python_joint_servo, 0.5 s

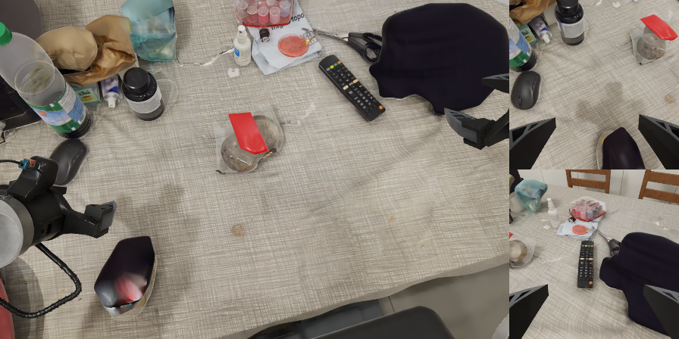R joints 12 30 -34 -113 59 14 24, 356 -408 213, 75 32 -58, 39 -92 -1, 89. L joints 141 2 -124 -130 -92 45 11, 357 223 210, 39 -31 -87, -55 -83 5, 90. Camera 101 27 879, 33 -9 -94, -26 -96 0
right.servo_j([0.208, 0.527, -0.601, -1.977, 1.034, 0.238, 0.419])
right.gripper.move(0.089)
left.servo_j([2.459, 0.028, -2.158, -2.274, -1.598, 0.779, 0.188])
left.gripper.move(0.090)

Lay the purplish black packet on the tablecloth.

left.servo_j([2.540, 0.399, -2.116, -2.262, -2.011, 0.761, 0.466])
